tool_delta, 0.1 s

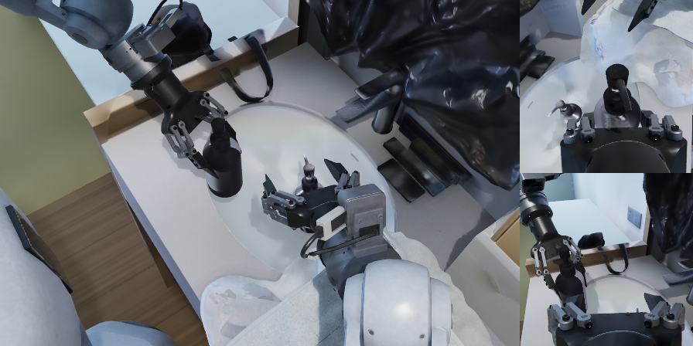R 52 617 387, -25 47 84, 96 -1 29, 88. L -54 690 449, 58 71 -40, -57 1 -82, 60. Camera 821, 0 85 53, 100 0 0

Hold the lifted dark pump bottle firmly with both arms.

R499500494500500500501 L498516502498501501459
